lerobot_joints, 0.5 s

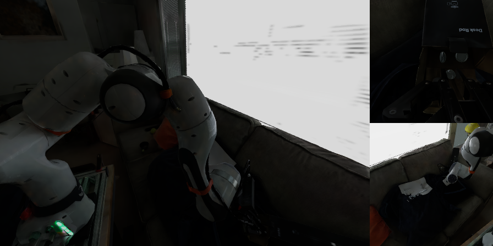R joints -15 55 -2 -101 -135 149 -24, 657 -243 335, 57 -55 -61, -68 -73 3, 19. Camera 282 -447 969, 29 84 -46, 94 -34 -2
{"j1.pos": -14.8, "j2.pos": 55.3, "j3.pos": -1.8, "j4.pos": -100.6, "j5.pos": -134.9, "j6.pos": 148.9, "j7.pos": -24.2, "grip.pos": 22}

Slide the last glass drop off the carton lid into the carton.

{"j1.pos": -14.5, "j2.pos": 54.5, "j3.pos": -1.8, "j4.pos": -102.7, "j5.pos": -135.2, "j6.pos": 147.9, "j7.pos": -23.7, "grip.pos": 10}
